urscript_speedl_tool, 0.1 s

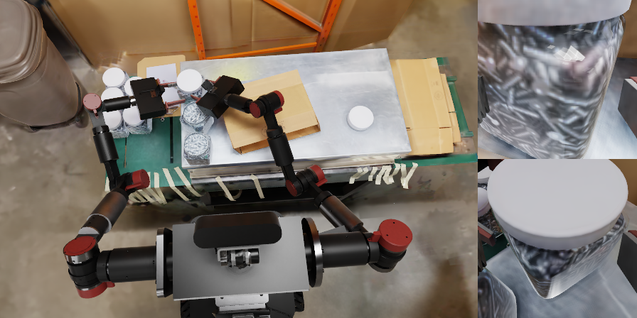R -137 1022 572, -64 56 53, 63 -1 77, 69. L -228 1071 588, 91 25 34, 35 0 -94, 68. Camera 1303, 0 96 30, 100 0 0

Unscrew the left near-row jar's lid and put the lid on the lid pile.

speedl(in_tool([0.002, 0.031, 0.002, 0.29, 0.04, -0.20]), a=5) # right
rq_move(0) # right
speedl(in_tool([0.000, 0.000, 0.000, 0.00, 0.00, 0.00]), a=5) # left
rq_move(14) # left
